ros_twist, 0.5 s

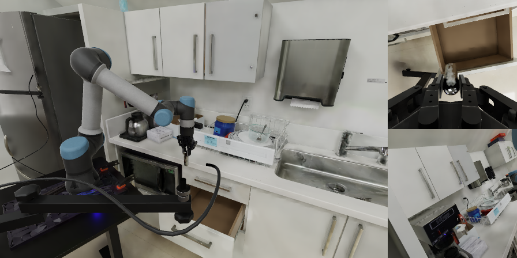R 464 -260 137, -3 1 -100, 7 -100 -1, 24. Camera -196 -978 657, 66 66 -37, 71 -71 0

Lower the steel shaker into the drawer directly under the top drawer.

twist: {linear: {x: -0.016, y: -0.128, z: -0.246}, angular: {x: -0.02, y: 0.06, z: 0.00}}
gripper: {position: 0.000}
